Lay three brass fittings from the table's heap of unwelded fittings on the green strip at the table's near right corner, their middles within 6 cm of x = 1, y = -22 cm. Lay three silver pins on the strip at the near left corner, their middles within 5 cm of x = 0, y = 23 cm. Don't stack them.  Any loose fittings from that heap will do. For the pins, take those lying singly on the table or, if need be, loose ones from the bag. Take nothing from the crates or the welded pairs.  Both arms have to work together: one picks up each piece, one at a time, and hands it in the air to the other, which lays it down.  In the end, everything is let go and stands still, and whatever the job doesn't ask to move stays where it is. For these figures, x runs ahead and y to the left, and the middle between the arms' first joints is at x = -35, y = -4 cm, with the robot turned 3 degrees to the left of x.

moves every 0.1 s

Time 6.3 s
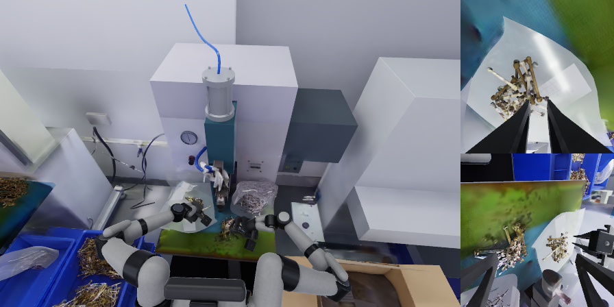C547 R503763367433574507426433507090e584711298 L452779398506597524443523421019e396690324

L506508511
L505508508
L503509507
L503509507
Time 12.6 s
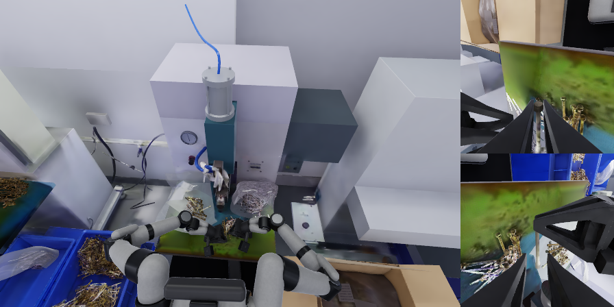C547 R497770368433574507427432506024e580719300 L492776361566575490425566506010e399699325

R500502500 L502500496
R500502500 L501500497
L501501498
L501501498
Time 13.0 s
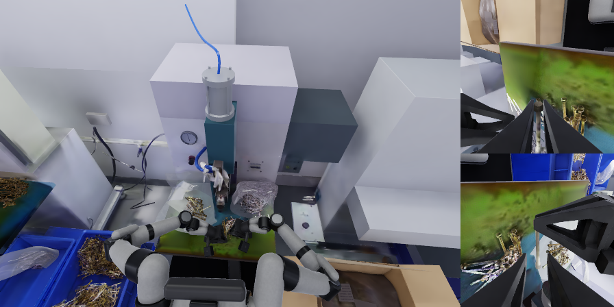C547 R497770368433574507427432507024e579719300 L493776361566575490426567506010e399699325

L501500498
hold
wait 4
R496505500500499500500
R491509500501498499500
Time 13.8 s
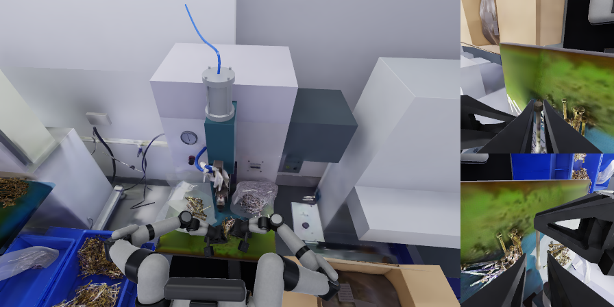C547 R496772369433574507426433507024e579720301 L493776360566575489426567506010e399699325

R489509500
R491507499
R493507499
R493508498
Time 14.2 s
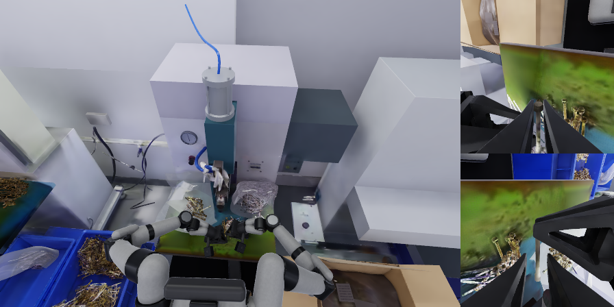C547 R492775369434574507426433506024e576723302 L493776360566575489426567506010e399699325

R495504499500499501482
R499501499500499501482
R500498498500499500494
hold
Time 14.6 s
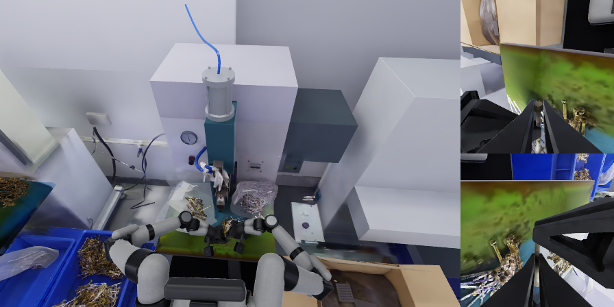C547 R492776369433574506426433506004e575725302 L493776360566575489426567506010e399699325

R500498499
hold
L499500500500500500509
L500500500500500500509
L500500501500500500507
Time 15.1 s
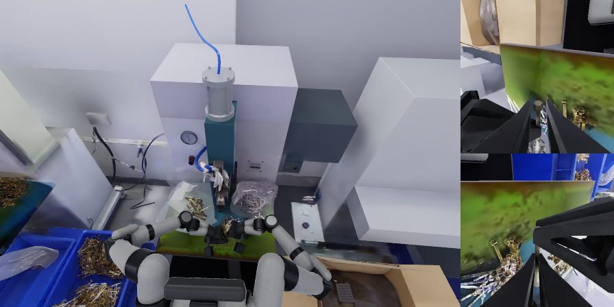C547 R492776369434574506426433506004e575724302 L493776360566575489426567506017e399699325

hold
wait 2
R512499499 L492491502
R525500498500500499500 L484482503500499500500
R535500501500501493500 L481485510499492502496
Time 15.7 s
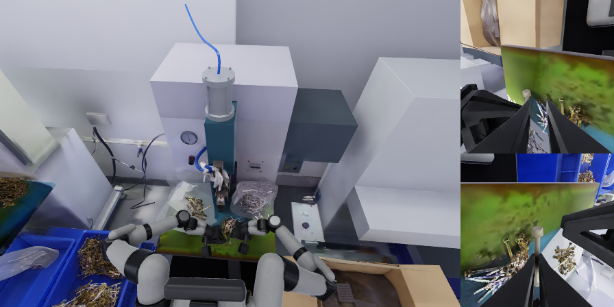C547 R498777368436577505424436506004e578721301 L489773360566575489425566504017e397697324

R536501500500501488500 L483492516499487505500
R528500500500500488500 L487498513499489505500
R529500501500500487500 L489500511498489505500
R533502500500501485500 L488502514498486506500
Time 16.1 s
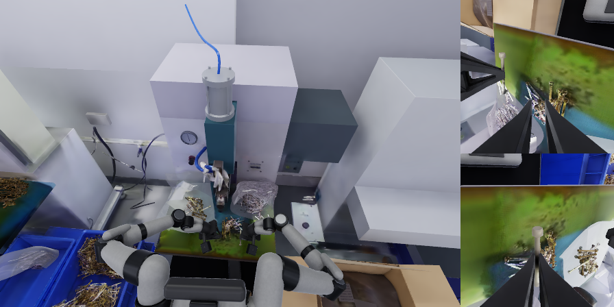C547 R511779366451587503413451506004e582714300 L485772366562579499422561490014e394693322

R527500502500501488500 L491501510499489505500
R527499502500501488500 L491501510498489505500
R532501501500501486500 L489502513497486505500
R529501502500502488500 L490501511499489504500
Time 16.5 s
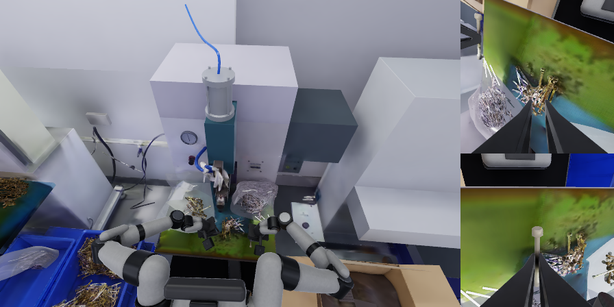C547 R524780364469595502405469507004e585707299 L482773371556582507421556475014e393691321

R527500502500502488500 L490502510499489505500
R531501501500501485500 L490503511497487506500
R527500503501501488500 L492501510498490505500
R525503504501501490500 L491500510498489505500
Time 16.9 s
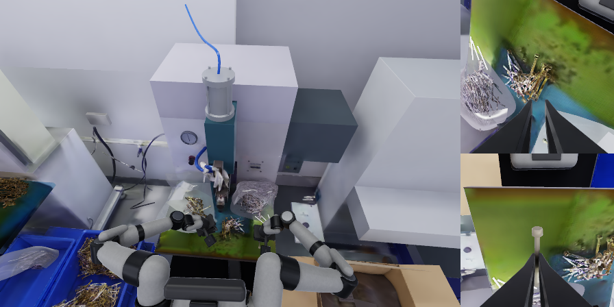C547 R534781363485599500401485507004e586702299 L479774375549586513423550461014e393691321

R531510501500501487500 L490501511497487505500
R530511501500501487500 L491501510498489504500
R521520502500501492500 L491501510499489504500
R512530503501501497500 L492502510498488505500
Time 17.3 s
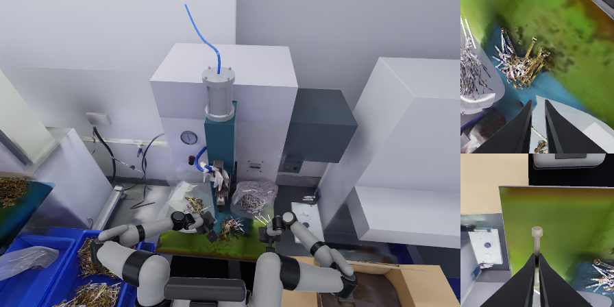C547 R544787363500600500400500508004e586703299 L475775380541589519428544447014e393690321

R507534501 L492502509497489505500
R502528499 L492501511497487505500
R502521503 L491501514498484506500
R500516504 L491501515497484507500
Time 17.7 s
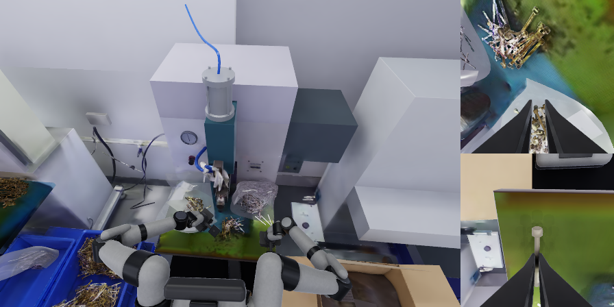C547 R546796362500600500400500508004e584710299 L471776385530592523436538433014e394691322

R499514502 L492501514497484506500
R499508502501501500512 L492501516497483506500
R500503503501501500512 L489502516497482507500
R501494503501501500508 L490500517497483507500
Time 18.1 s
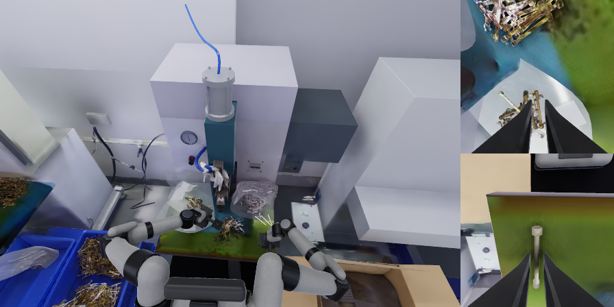C547 R545800362500600499400500508015e583711299 L466778391513596524453527416014e398693326

R501486504 L491499517497483506500
R501477504 L490500518498483506500
R501470506 L491501517498484506500
R501476505 L492506518498489504500
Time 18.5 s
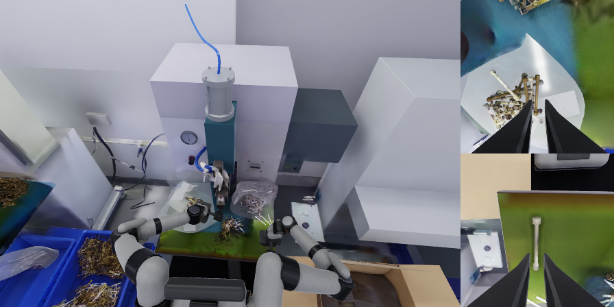C547 R545791362499600499400499508015e585707298 L462780398498597523472521406014e404696330

R502485504 L493508519499495501500
R501491503 L492509516499497500500
R499493503 L495508506
R499496504 L498509504
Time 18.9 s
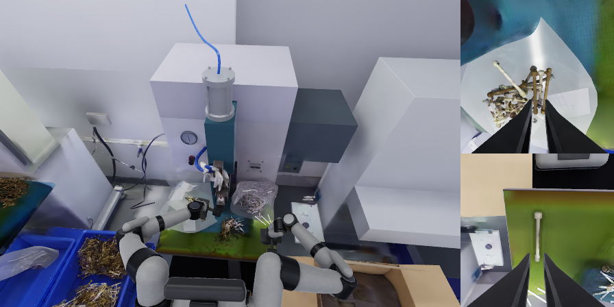C547 R546788362500600499400500508015e586704298 L459782403497598522476520405014e407698332

R500498503 L498509506
R499499503 L497508506
R499499503 L498506504
R499499503 L500505504
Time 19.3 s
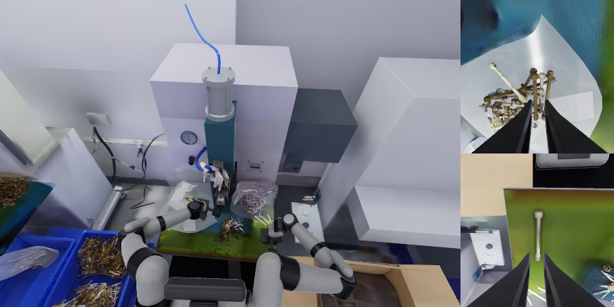C547 R546788362500600500400500508015e586704298 L458786405497598520476519405014e408700333

R499499502 L500505504
R499499502 L500505503
L500504504
L500504504
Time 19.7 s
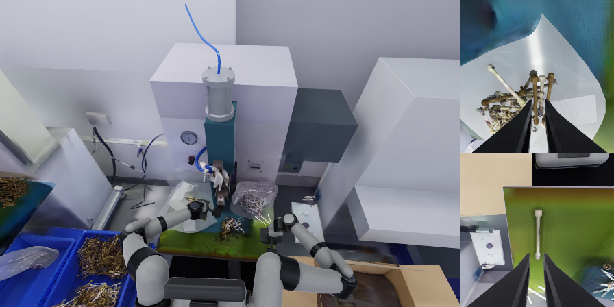C547 R546788363500600500400500509015e586703298 L458788405497598520476519405014e409701333

L500504504
L501502503
L500500503
L500499503
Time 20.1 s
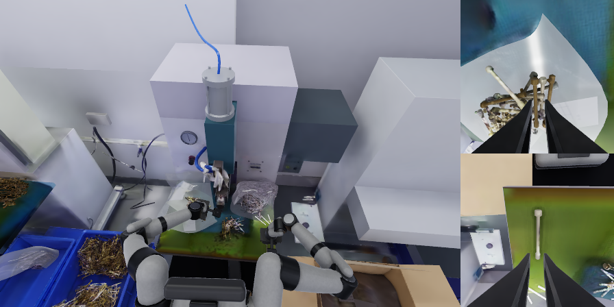C547 R546788363500600500400500509015e586703298 L458789405497598520476519405014e409702333

L500499503
L500499503
L500499502
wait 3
L498507503501499501500
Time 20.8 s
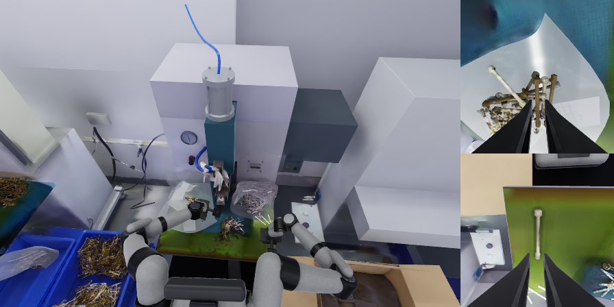C547 R546788363500600500400500509015e586703298 L458789406497598522476520405014e410702333

L496515506
L497518504
L500515501
L502510501
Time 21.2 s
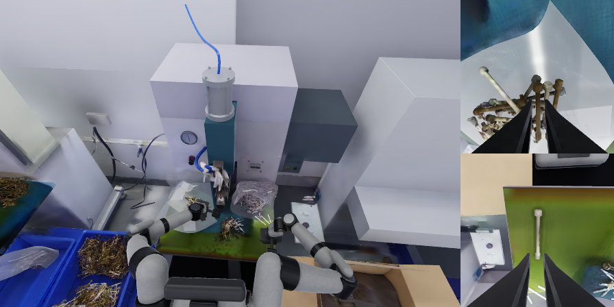C547 R546788363500600500400500509015e586703298 L457795408496597522477520405014e412706334

L502508502
L501504501500499500492
L500503499499499500492
L500503498
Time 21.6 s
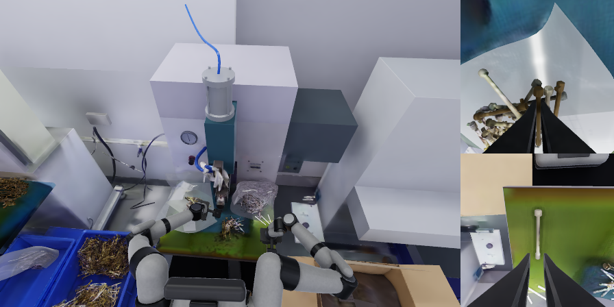C547 R546788363500600500400500509015e586703298 L458796409496597522477521405005e413707334

L499502498
L499502498
L499502498
L498500498
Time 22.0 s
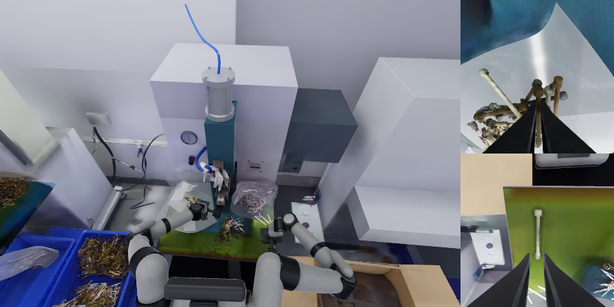C547 R546788363500600500400500509015e586703298 L458796409496597522477521405005e413707334

L497497499
L499485498500501499500
L498474497500502499500
L502465496501508498500
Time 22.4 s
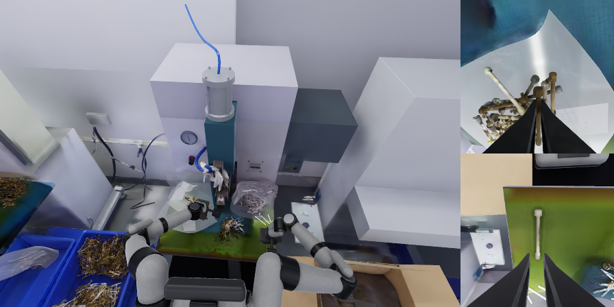C547 R546788363500600500400500509015e586703298 L458790407499597522474521406005e410704333

L504461495503513496500
L501474495502509497500
L502486492502510497500
L511490485502515495500
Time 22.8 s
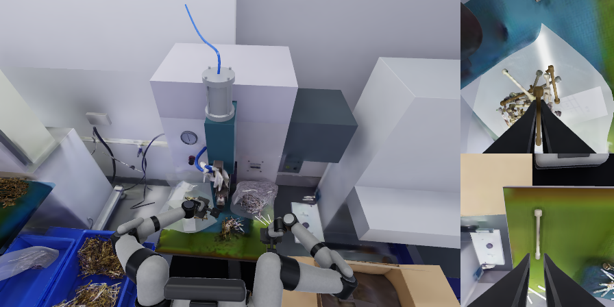C547 R546788363500600500400500509015e586703298 L461781404509597524459526412005e403697330

L515493480502517493500
L514493483503516493500
R495492500500500502500 L513496482503516494500
R490484501500500504500 L514498480503517494500
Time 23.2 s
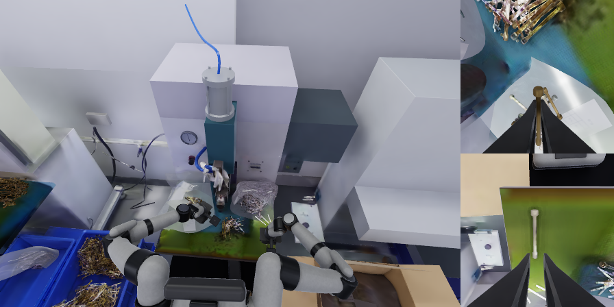C547 R544786363497600500400497509015e586703299 L468779396524594523442533426005e398695326

R483476503501499508509 L514496483504517494500
R480474504501499510509 L513498483503515494500
R484481503501500508505 L508499488502510496500
R481483505501500509500 L510499486502511496500
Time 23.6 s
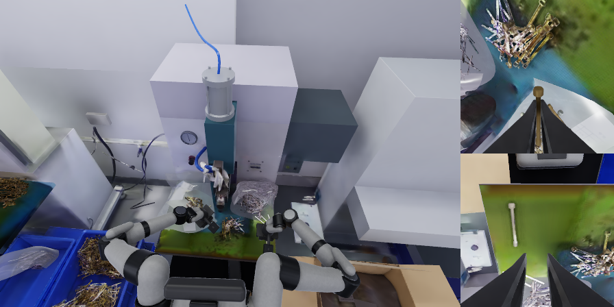C547 R537778364486599501401486509024e587700299 L473778390536591521432541439005e396694324

R472483505501500513500 L514497483503515495500
R480488505501500510500 L510499487502510496500
R478491505501499510500 L509499487502510496500
R471492505501499514500 L513498484503515495500
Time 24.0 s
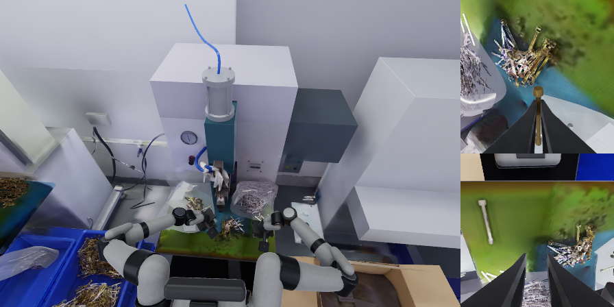C547 R527773367471596503405471508024e586701300 L478778384545588516425547454005e396694324

R465491505501500517500 L515499480503518494500
R466494502500500516500 L515499480503517494500
R466495501500500516500 L517498480503517493500
R466493503500500517500 L519498480502518493500
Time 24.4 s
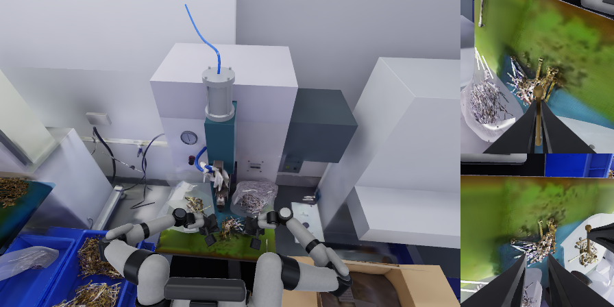C547 R513769369450586505414450507024e584708301 L483777375556583506421556476005e396696324

R470495504500500515500 L518498481502517494500
R475497503500500513500 L516497485503514494500
R483498501500499509500 L512496491503510495500
R488503500500499505500 L510498491502509496500
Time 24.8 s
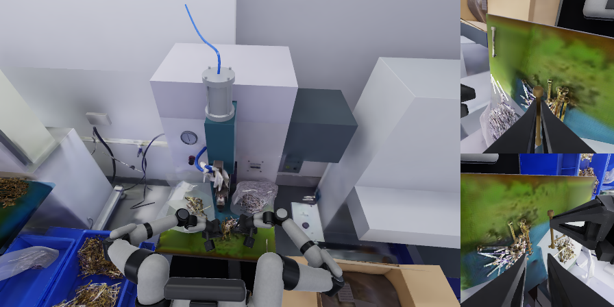C547 R503767371437577506423437507024e581714302 L488777369562579497422561492005e398698325

R490505500501500503500 L510497491502509496500
R491506499500500503500 L510496492502509496500
R493505500500500503500 L508497494501507497500
R494505501 L506498496501505498500
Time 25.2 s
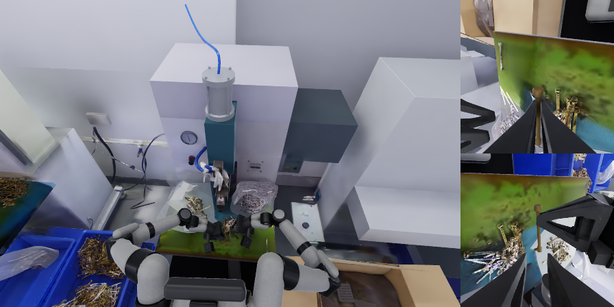C547 R499767371434575506426433507024e579717303 L491777365564576491424565501005e400699326

R497507500 L505498497501504498500
R498508500 L504497498501503498500
R498508500 L504497499501502498500
R498508499 L504497498501503498500
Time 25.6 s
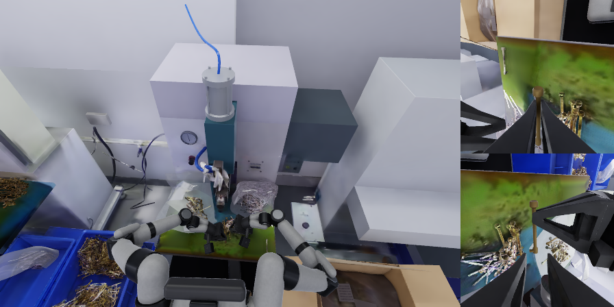C547 R497768372433574506426433506024e578719303 L492777364565575489425566504005e400700327

R498508498 L504498497501503499500
R499508497 L503498500
R501507497 L502498500
R502506498 L501498500
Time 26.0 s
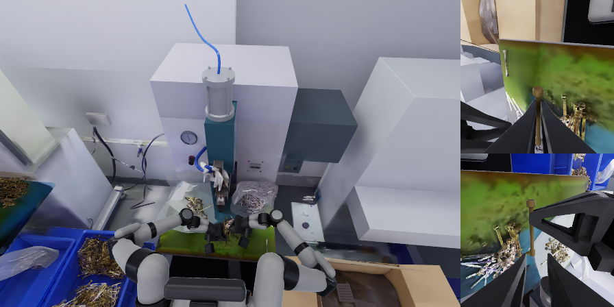C547 R497769372433574506426433506024e577720303 L493777364566575489426567506005e401700327

R502506498
R502506498
R502506498
R501504498
R500502499
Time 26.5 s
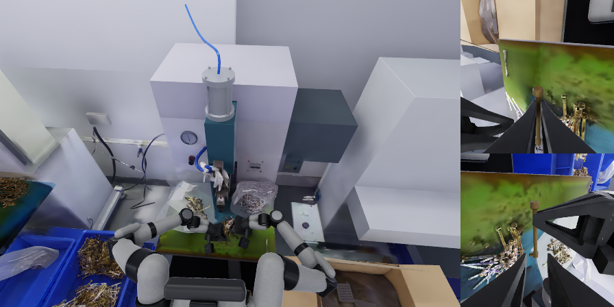C547 R497770372434574506426433507024e577720303 L493777364566575489426566506005e401700327

hold
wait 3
R495506500499498500500
R491513499498496501500
R489511499499496501500
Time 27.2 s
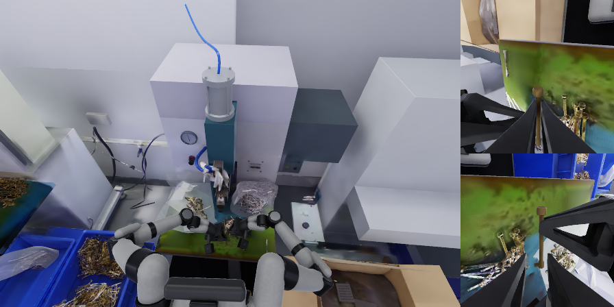C547 R495775371433574503426433507024e575723305 L493777364566575489426567506005e401700327

R489505501
R491505500
R492507499
R495504499500499500482
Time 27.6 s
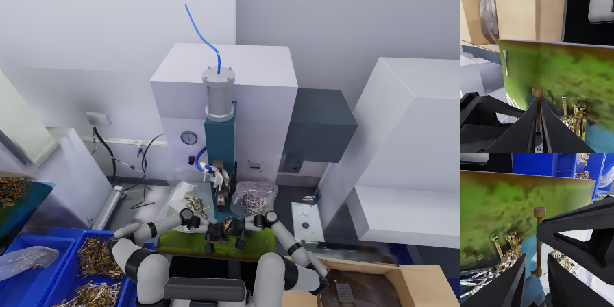C547 R492777372433574503426433506018e572725306 L493776364566575488426567506005e401700327

R497501499500499500482
R499499500500499500494
hold
hold
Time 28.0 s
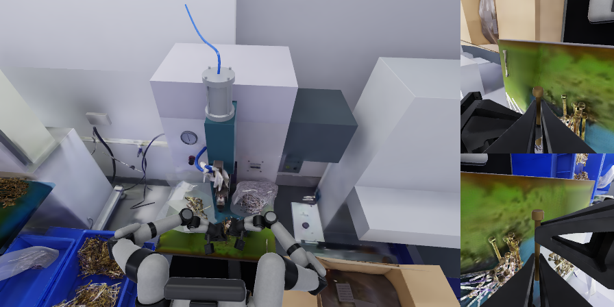C547 R491777372433574503426433506005e572726306 L493777364566575489425566506005e401700327

hold
L500500500500500500515
L500500500500500499515
L500500500500500499510
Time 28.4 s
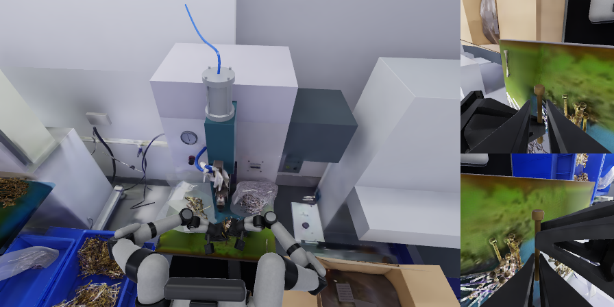C547 R492778372433574502426433505005e572726306 L493776364566574489426567506018e401700327

hold
hold
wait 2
R513499500500500499500 L491491503500499501500
R526500499500500498500 L482482504
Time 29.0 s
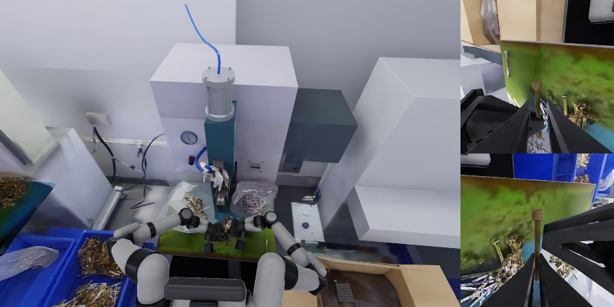C547 R494778371434575501425434505005e573725306 L491775363566574488426567507019e400699326

R537500500500501491500 L477485510499491504500
R539500500500502486500 L477493516499485506500
R525499500501501489500 L484499509499489505500
R525499501501501488500 L485503507498488506500
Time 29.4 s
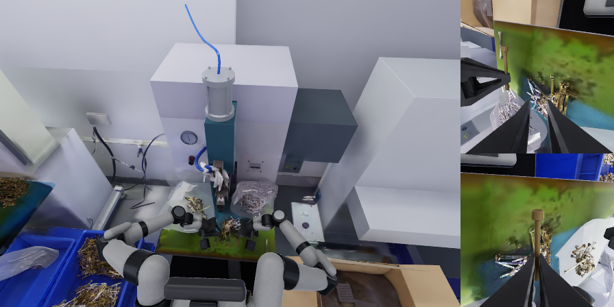C547 R508779370447585501415447505005e578717304 L484771369562578498422562494019e395693323

R531502498500501484500 L484504511498484507500
R523499501500502489500 L487502507499489505500
R523498502501502489500 L486502508498489505500
R529501498500501484500 L484503510497484506500
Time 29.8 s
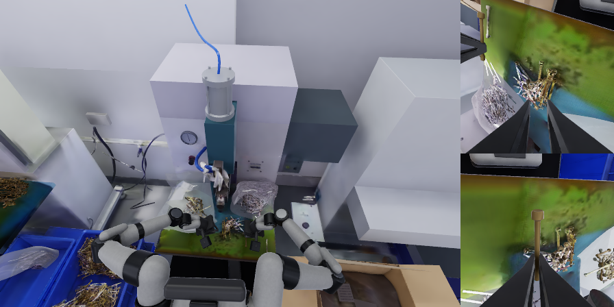C547 R518780369465594500407465506005e581711304 L479772374556582509420556478019e393690321

R523500500500501489500 L487502507499489505500
R523498502501502489500 L486503506498489505500
R530501500500502484500 L483504511498485507500
R522500500500502489500 L487503507498489505500
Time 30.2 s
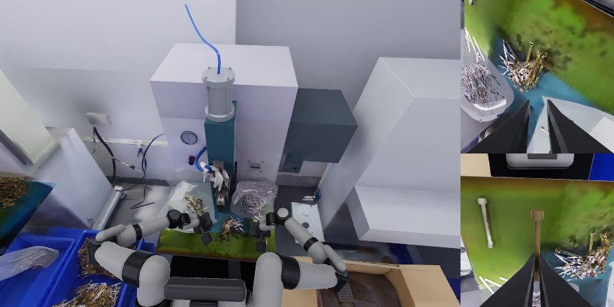C547 R529781368484599500402484507005e583706304 L474773378547586517421550464019e392689319

R520504502501502491500 L488502506498490504500
R528512499501502487500 L486503508498486506500
R525511499500501488500 L487503506498489505500
R515520500500501494500 L489502505498490504500
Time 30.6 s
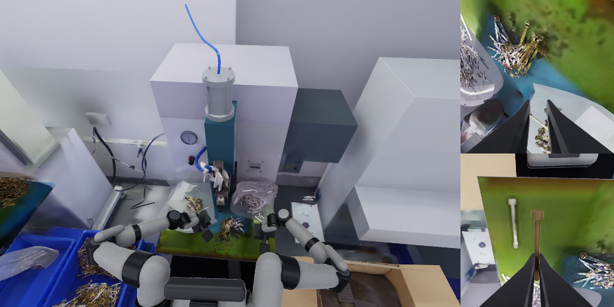C547 R538785367498600500400498508005e583705303 L470774382539589523425545452019e391688319

R509530501 L486503507497487505500
R504534498 L486503506497488505500
R501529496 L485504508498486506500
R501522500 L483504510497483507500
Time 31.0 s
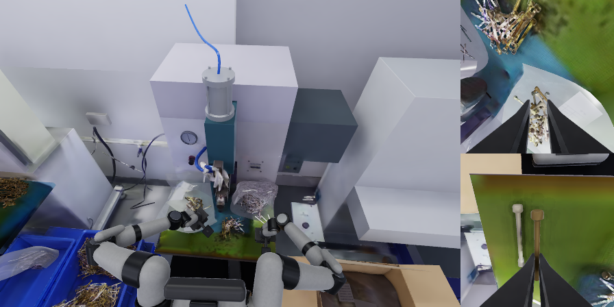C547 R540795367500600500400500508005e581711303 L464775387528592529432540439019e391687319

R500517501 L484504510497482507500
R499515500 L485503511497482507500
R498508500500501501512 L485504510497482507500
R499503500500501500512 L485504510497482507500
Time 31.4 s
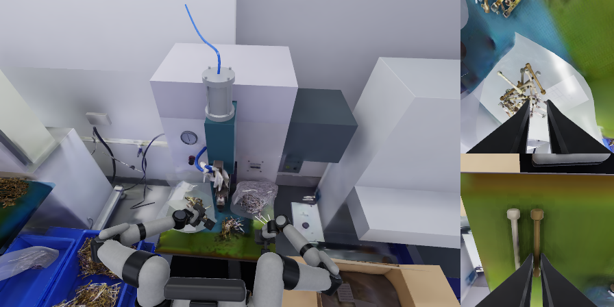C547 R540801367500600500400500508012e580714303 L456776393508594532449531420019e394689322

R500494501501501500508 L484504511497482507500
R500486501 L484504511497483507500
R499479500 L485508513497488504500
R501478503 L486511513498494502500
